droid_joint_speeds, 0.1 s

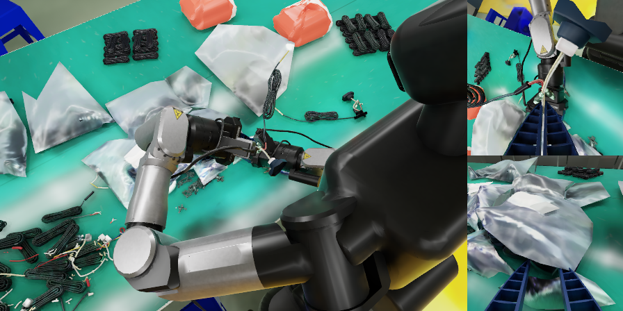R joints -10 -3 35 -68 97 11 13, 444 27 26, 86 39 -34, 42 -91 0, 38. L joints -43 62 -34 -99 -63 -76 31, 312 88 259, -24 -73 -64, -53 65 -54, 2. Camera -10 383 963, 40 -29 -87, -59 -81 0

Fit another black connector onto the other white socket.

[-0.45, -0.04, 0.33, 0.54, 0.31, 0.30, 0.80, 0.64, 0.00, 0.00, 0.00, 0.00, 0.00, 0.00, 0.00, 1.00]
